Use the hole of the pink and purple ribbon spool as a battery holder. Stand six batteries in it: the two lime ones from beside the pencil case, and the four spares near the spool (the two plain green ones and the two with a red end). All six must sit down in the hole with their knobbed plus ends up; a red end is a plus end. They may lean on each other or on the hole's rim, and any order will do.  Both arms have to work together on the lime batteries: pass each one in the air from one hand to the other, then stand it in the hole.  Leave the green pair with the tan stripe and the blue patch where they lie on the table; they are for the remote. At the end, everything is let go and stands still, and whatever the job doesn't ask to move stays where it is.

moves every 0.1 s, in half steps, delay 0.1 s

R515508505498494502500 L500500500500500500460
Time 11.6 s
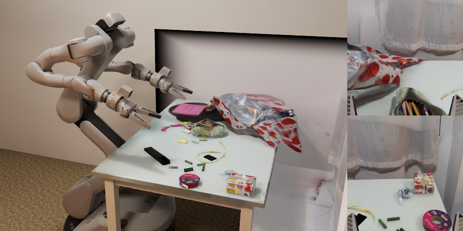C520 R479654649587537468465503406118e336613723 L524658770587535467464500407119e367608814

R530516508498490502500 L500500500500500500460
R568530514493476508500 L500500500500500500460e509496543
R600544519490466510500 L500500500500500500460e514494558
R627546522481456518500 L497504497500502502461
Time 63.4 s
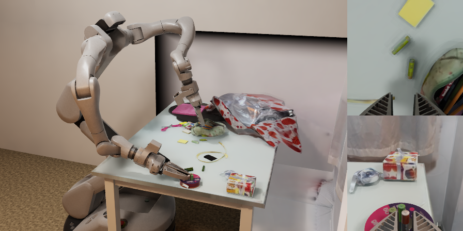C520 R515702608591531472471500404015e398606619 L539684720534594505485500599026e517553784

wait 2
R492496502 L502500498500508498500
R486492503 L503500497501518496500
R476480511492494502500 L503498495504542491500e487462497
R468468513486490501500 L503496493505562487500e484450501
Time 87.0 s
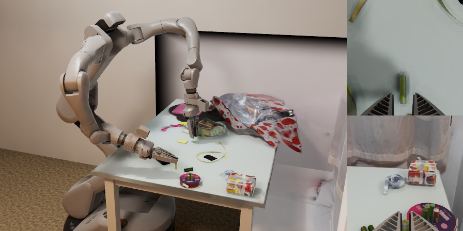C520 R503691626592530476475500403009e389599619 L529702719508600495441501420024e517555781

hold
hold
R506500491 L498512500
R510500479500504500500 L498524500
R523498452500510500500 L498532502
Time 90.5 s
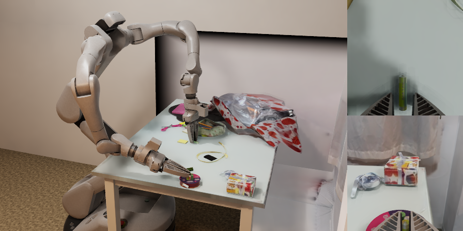C520 R515699608591531473472500404009e399604618 L529709720507600495441501419024e518559779

R500500500500500500506 L500500500500500500495
L500500500500500500494
L500500500500500500494
L500500500500500500494
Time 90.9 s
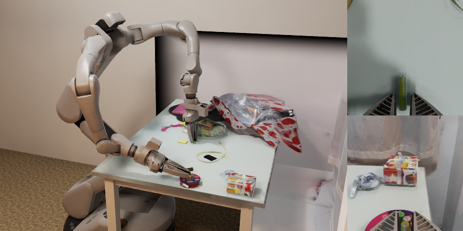C520 R515699608591531473472500404015e399604618 L529709720507600495441501419014e518559779

L500500500500500500495
L500500500500500500495
L500500500500500500495
L500500500500500500495
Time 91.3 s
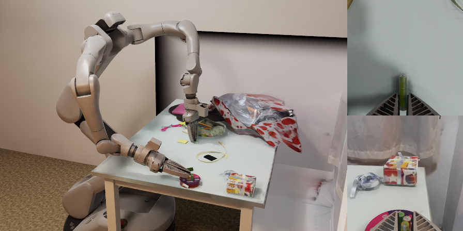C520 R515699608591531473472500404015e399604618 L529709720507600495441501419008e518559779

L500500500500500500495
L500500500500500500495
R496498501 L500492500500500500507
R491496504 L500484500
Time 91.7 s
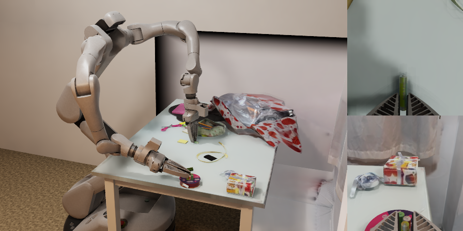C520 R515699608591531474472500404015e398603618 L529709720507600495441501419008e518558779

R480486504 L500464500
R472478504 L498446502
R481460518507494496500 L504422481486510491500
R495444534515486495500 L508404461473518481500
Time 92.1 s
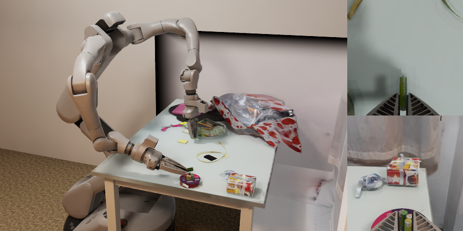C520 R511695612592531477475502403015e394600618 L529700719509599492438500421008e517554783

R523446548517480494500 L519422414458520474500
R547454555515480495500 L527448380449522470500
R557466568512478497500 L523476368447520472500
R560472571512476499500 L519492367448518476500
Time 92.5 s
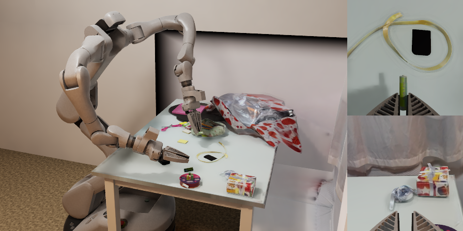C520 R518686625595530495491514401015e391595618 L535687696526586457425490435008e518554792

R562476571511476502500 L519502367448518476500
R566476572511476502500 L521508369448518476500
R569478563509476504500 L520512371444522469500
R567482555508476507500 L521514371441524462500
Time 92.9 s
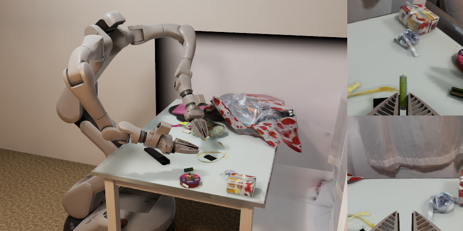C520 R530682640594531514507522403015e396593616 L542684667532555423413486454008e519575788

R553488530506484507500 L514522395451520461500
R539494512503492505500 L509524416459514462500
R521498502 L501518447472508473500
R508498500 L494518473485502487500
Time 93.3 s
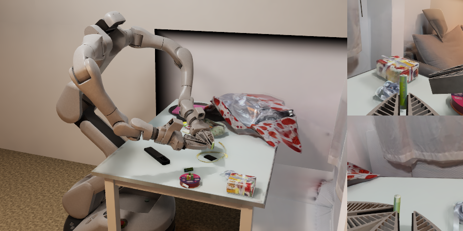C520 R538681644591534522514525404015e401592615 L545687649532521408406499467008e515601777

L497508486493500495500
L499502494
hold
L502496500
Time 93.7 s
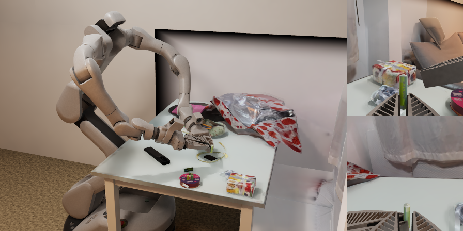C520 R538681644591534522514525404015e402591615 L545688648532517407406500467008e511609774

L502496500
L502496500
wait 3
R513498501500500500509
R525498501500500500509
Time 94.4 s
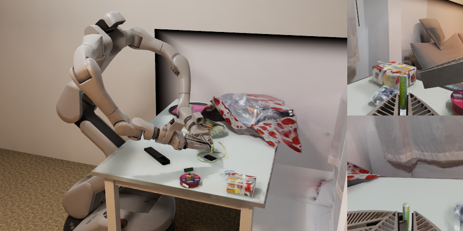C520 R539680644591534522514525404018e403592615 L545688648532517407406500467008e511609774

R529500504500498500506
R528506506
R520508508
R510508508
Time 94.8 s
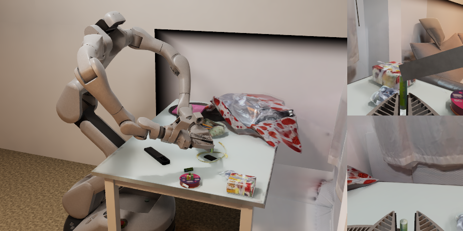C520 R546679644591534523515525404022e407592615 L545688648532517407406500467008e511609774

R503508503
R498506500
R496506501
R496504501
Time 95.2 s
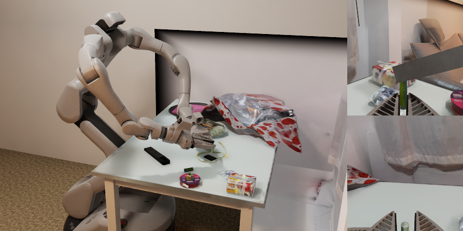C520 R547680644591534523515525404022e408592615 L545688648533517407406500467008e511609774

R496504501
R498504500
R498504500
R498504500
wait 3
R500500500500500500495
R500500500500500500495
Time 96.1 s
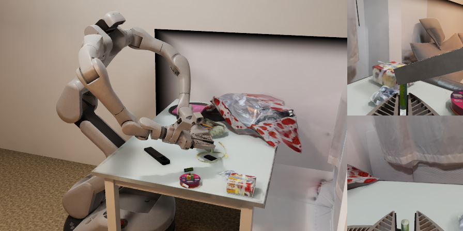C520 R546680645591534523515525404021e408592615 L545688648533517407406500467008e511609774

R500500500500500500494
R500500500500500500494
R500500500500500500495
R500500500500500500495
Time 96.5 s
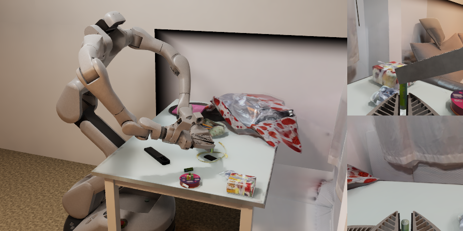C520 R546680645591534523515525404012e408592615 L545688648533517407406500467008e511609774

R500500500500500500495
R500500500500500500495
R500500500500500500495
R500500500500500500495
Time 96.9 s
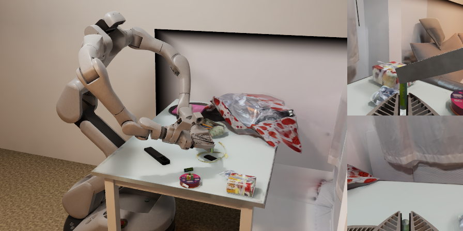C520 R546680645591534523515525404008e408592615 L545688648533517407406500467008e511609774

R500500500500500500495
R500500500500500500507
hold
hold
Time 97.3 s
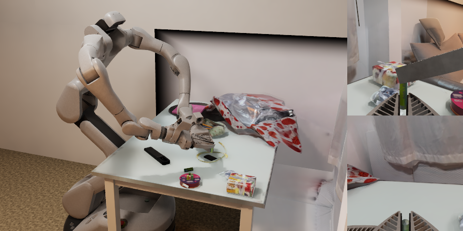C520 R546680645591534523515525404009e408592615 L545688648533517407406500467008e511609774

hold
L500500500500500500518
L500500500500500500518
L500500500500500500511
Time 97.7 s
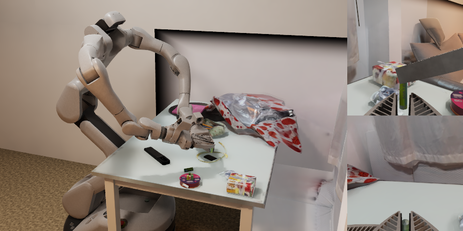C520 R546680645591534523515525404009e408592615 L545688648533517407406500467024e511609774

hold
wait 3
R501500485494506499500 L497498507
R500500471489512496500 L495498513
R465500462484518491500 L488494529
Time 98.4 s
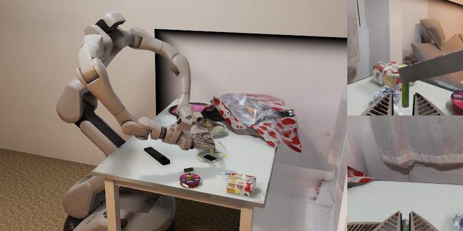C520 R547680641592534517510521403009e406593615 L544687649533517407406500467025e512608775

R429506456481522488500 L484490542
R399512460485522489500 L484478550
R385516467490520492500 L485468552
R379522471495520497500 L487462552
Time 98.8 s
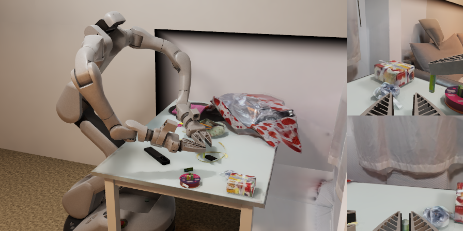C520 R529682633596528499497508400009e399595616 L540684659533517407406500467025e515604781

R380524473496518499500 L489462552
R390530472494514501500 L488466550
R398538471493510506500 L489468545
R428534477493506506500 L493476532
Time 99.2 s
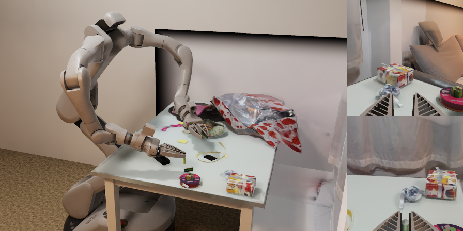C520 R507688627595529488487504401009e389596618 L537678668533517407406500467025e517598789

R457524483493502504500 L496484519
R482512494 L498492509
R496500499 L499498504
R500496502
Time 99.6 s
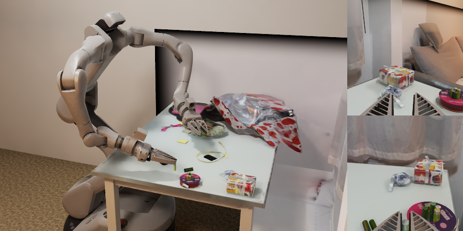C520 R502692624594530486485500401009e386596619 L537676671533517407406500466025e518595792

R501496504 L496502501
R501494504 L496502501
R503494503 L496502501
R502496502
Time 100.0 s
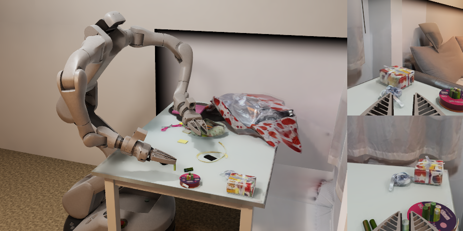C520 R501692624594530486486500401009e386596619 L537676671533517407406500467025e518595792

R502496502
R502496502
hold
hold
hold
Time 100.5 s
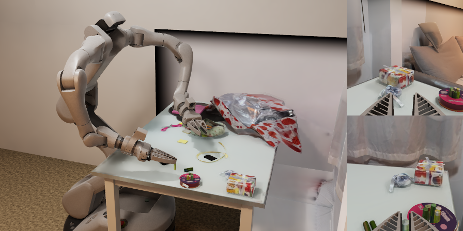C520 R502691624595530487486500401009e386596619 L537676671533517407406500467025e518595792

hold
R506502491
R510502481
R526500458498504502500
R539500443
R549502442498504502500
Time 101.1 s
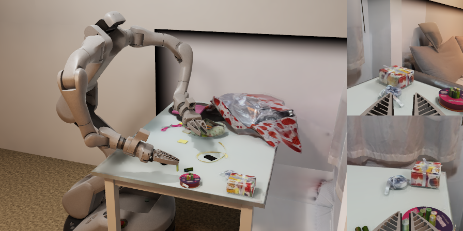C520 R506691618594530486485500401009e388596618 L537676671533517407406500467025e518595792

R555502449
R547504470
R531510483
R513520493
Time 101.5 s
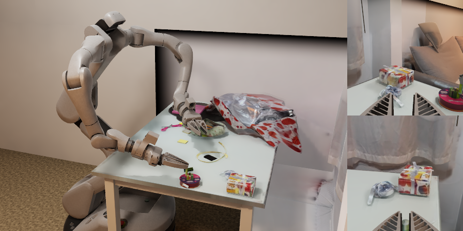C520 R516691611594530485484500401009e393597617 L537676671533517407406500467025e518595792

R502526498
R496526499
R496526499
R497520497
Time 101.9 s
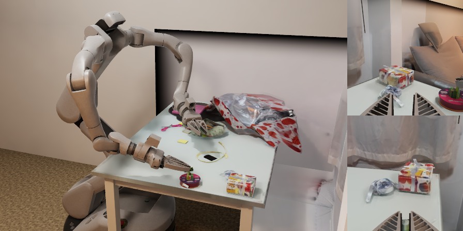C520 R516694611594530485484500401009e396599617 L537676671533517407406500467025e518595792

R496514499
R497508497
R499504496
R499504496
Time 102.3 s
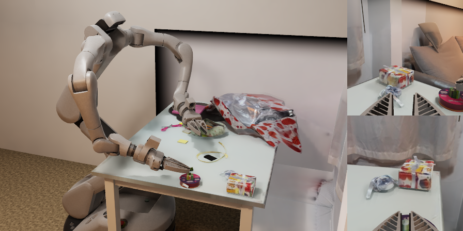C520 R516696611594531485484500401009e397600617 L537676671533517407406500467025e518595792

R497504497
R497504497
R499502496
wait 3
R500502498500502500533
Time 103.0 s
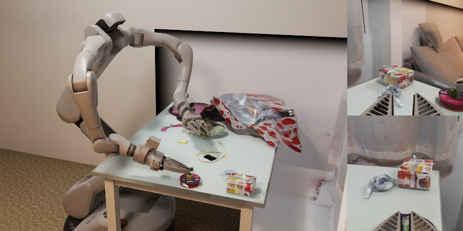C520 R516696611594531485484500401009e397600617 L537676671533517407406500467025e518595792

R500502498500502500533
R498500502500500500520
hold
hold
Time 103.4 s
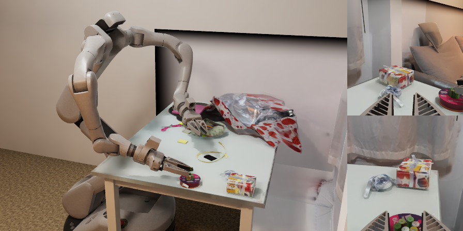C520 R516696610594531484483500401040e397600618 L537676671533517407406500467025e518595792

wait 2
R494496501
R490494502
R478486503
R468478505
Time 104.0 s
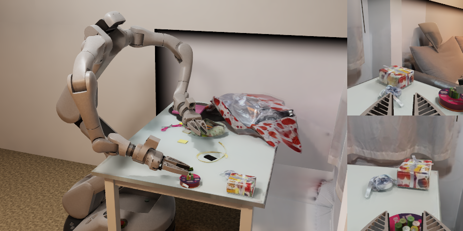C520 R514695612594531484484500401040e394599618 L537676671533517407406500467025e518595792

R450466517497500497500
R435456530496498491500
R432482543499496494500
R432516553500494502500
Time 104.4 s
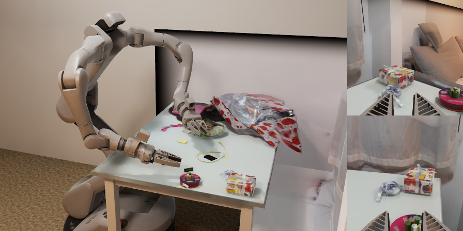C520 R503688618596526486486498401040e387596619 L537676671533517407406500467025e518595792

R446526546503492503500
R463520528505494503500
R481512514e487502505
R491506506e489502504
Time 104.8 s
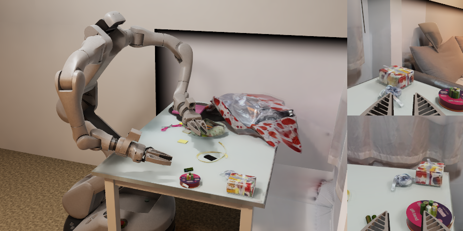C520 R496691625596527490490500401040e384596620 L537676671533517407406500467025e518595792

R494506501
R497506503
R498504502
R498504502
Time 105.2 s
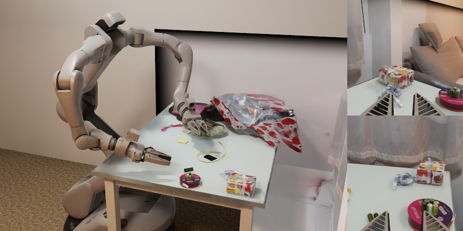C520 R495691625596528490490500401040e383596620 L537676671533517407406500467025e518595792

hold
hold
hold
hold
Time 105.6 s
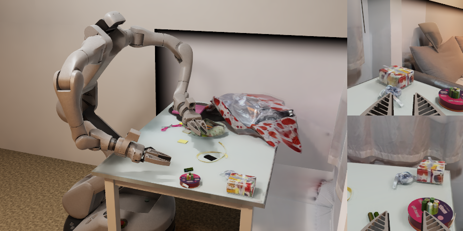C520 R495691625595528490490500401040e383597620 L537676671533517407406500467025e518595792

hold
hold
hold
hold
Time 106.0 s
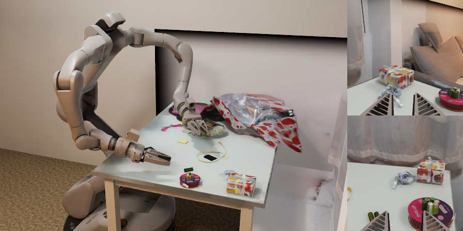C520 R495691625595528490490500400040e383597620 L537676671533517407406500467025e518595792

hold
hold
hold
hold
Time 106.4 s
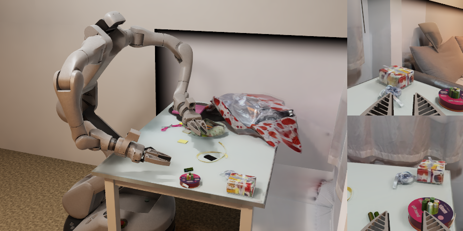C520 R495691625595528490490500400040e383597620 L537676671533517407406500467025e518595792

done
